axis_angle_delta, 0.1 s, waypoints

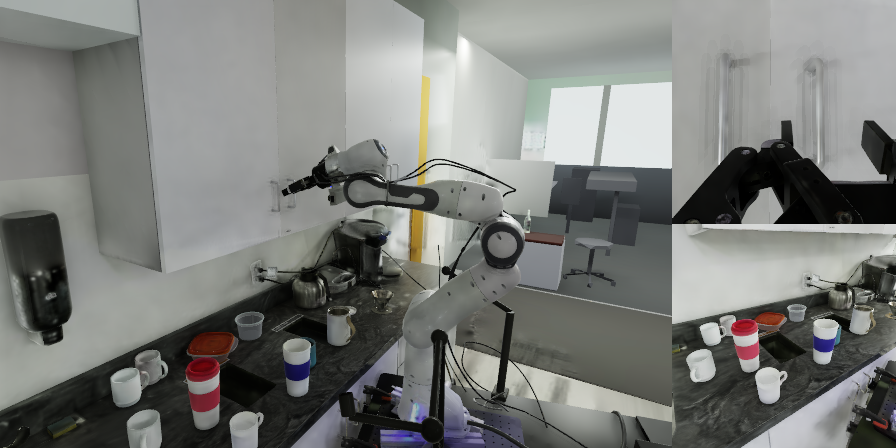R 459 -53 630, 90 -8 -42, 9 100 0, 55. Camera -98 1135 817, 31 -92 -22, -95 -32 0

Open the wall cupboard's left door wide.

position: 4.6 -0.3 -2.5; rotation: 0.67 0.69 -0.26 0.6; gripper: 3.5
